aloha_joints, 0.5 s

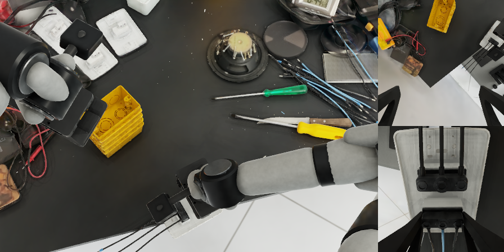R joints -49 36 -88 -113 -9 56 -45, 312 -47 51, 0 3 -100, 97 26 1, 41. L joints -100 54 -73 -107 104 76 10, 387 149 421, 24 -3 -97, -66 -74 -14, 89. Camera 9 52 1136, 40 -10 -91, -24 -97 0
[-1.738, 0.944, -1.272, -1.867, 1.820, 1.331, 0.180, 0.99, -0.853, 0.630, -1.536, -1.965, -0.157, 0.985, -0.784, 0.46]

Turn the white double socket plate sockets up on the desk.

[-1.823, 0.925, -1.358, -1.842, 1.795, 1.292, 0.104, 0.99, -0.912, 0.950, -1.404, -2.134, -0.026, 0.719, -0.802, 0.33]
